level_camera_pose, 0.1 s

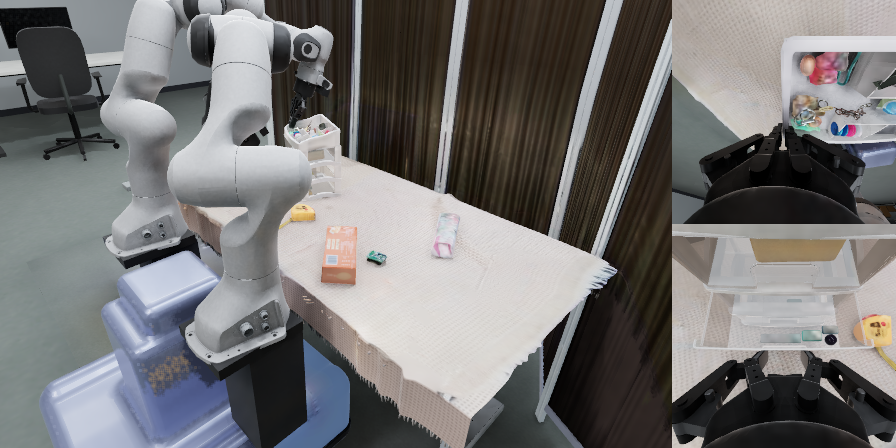R -238 565 1390, 45 88 15, 32 -1 -95, 53. L -160 429 1527, -37 92 -13, 33 0 -95, 5. Camera 650, 0 49 87, 100 0 0
R441641598545588515532499405053 L460607632463592487533500405005

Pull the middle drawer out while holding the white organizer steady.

R431641595542590514532500405061 L460607632463592487533500405000
